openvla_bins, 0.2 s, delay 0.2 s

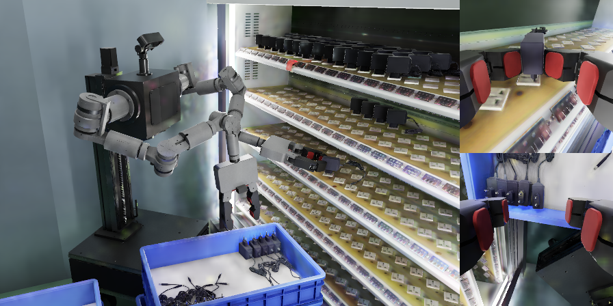R 52 289 1812, 11 90 42, -89 28 -37, 106. L 420 52 1818, 91 32 -27, -38 35 -85, 5. Camera 1076, 0 -94 -34

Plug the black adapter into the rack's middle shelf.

128 128 128 128 128 128 255 129 128 129 129 128 128 0
